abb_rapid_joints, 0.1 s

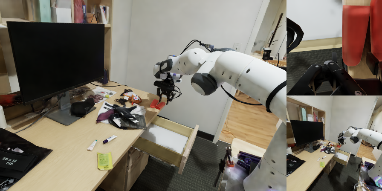R joints -17 79 -42 -51 48 121 37, 625 -484 29, 5 -4 -100, 100 1 5, 55. Camera 183 597 597, 45 -79 -42, -83 -54 12
MoveAbsJ [-16.8,79.3,-41.9,-51.5,48.3,120.8,37.2], vmax, fine, tool0;
g_MoveTo 54.5;

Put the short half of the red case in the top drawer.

MoveAbsJ [-17.3,81.1,-41.7,-49.5,48.5,121.4,38.6], vmax, fine, tool0;
g_MoveTo 54.7;
